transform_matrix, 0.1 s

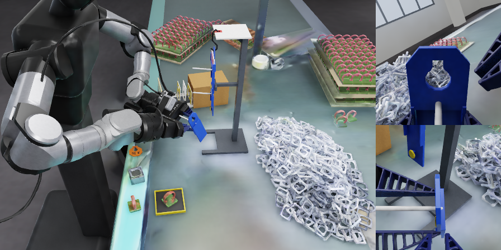R 394 -139 234, 65 64 -40, 73 -67 11, 13. L 423 -101 207, 76 -65 4, -60 -72 -35, 44. Camera 384 -1032 962, 1 78 -63, 100 -2 -1
right matrix: 0.199 0.733 0.651 0.394 0.370 -0.671 0.643 -0.139 0.908 0.112 -0.405 0.234; gripper: 0.013
left matrix: -0.261 -0.598 0.758 0.423 -0.243 -0.719 -0.651 -0.101 0.934 -0.354 0.042 0.207; gripper: 0.044

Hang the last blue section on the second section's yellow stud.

right matrix: 0.200 0.733 0.650 0.376 0.371 -0.671 0.642 -0.156 0.907 0.113 -0.406 0.244; gripper: 0.014
left matrix: -0.260 -0.598 0.758 0.423 -0.244 -0.719 -0.651 -0.101 0.934 -0.354 0.041 0.207; gripper: 0.031
